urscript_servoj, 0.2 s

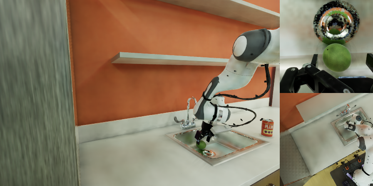R joints -25 50 4 -102 12 166 -37, 642 -250 -61, 24 1 -97, 0 100 1, 83. Camera -12 489 396, 91 -40 -12, -40 -92 -2
servoj([-0.4411, 0.8812, 0.0682, -1.7867, 0.2174, 2.8918, -0.6442])
rq_move(2)

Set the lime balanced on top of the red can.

servoj([-0.4378, 0.9594, 0.0684, -1.7001, 0.2154, 2.8987, -0.6437])
rq_move(0)
